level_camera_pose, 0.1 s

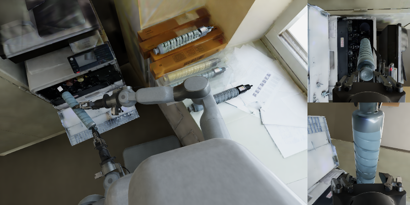R -423 824 273, -95 29 -9, -26 -93 -25, 75. L -318 824 152, -48 0 88, -1 -100 0, 33. Camera 839, 0 94 35, 100 0 0
R394706318405529491474407475075 L420706288452500588499400500033

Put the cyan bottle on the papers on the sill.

R392706318405529491474407475076 L421706288453500588500400500000
